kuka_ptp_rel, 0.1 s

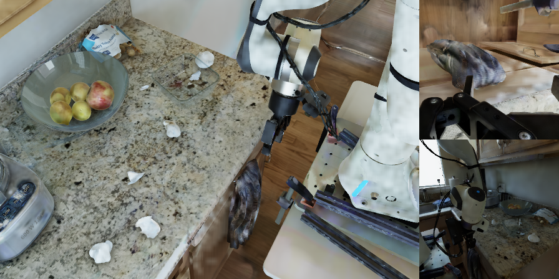R joints 14 13 -22 -164 74 146 -80, 246 1 20, -5 44 -90, 5 90 43, 88. Camera 83 660 946, 28 -52 -80, -88 -47 0

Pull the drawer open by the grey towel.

PTP_REL {A1 1.52, A2 3.26, A3 2.22, A4 1.83, A5 7.07, A6 2.29, A7 -3.24}
